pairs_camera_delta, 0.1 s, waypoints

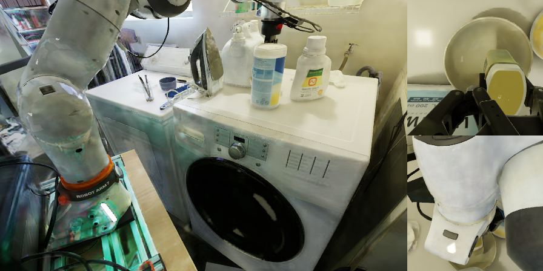R 267 -298 830, 5 83 55, -55 48 -69, 42. Camera 361, -8 -82 -56

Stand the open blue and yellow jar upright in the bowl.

position x=+3 y=-5 z=+5 rotation rx=+1.1 ry=+1.9 rz=-1.6 grip=-40
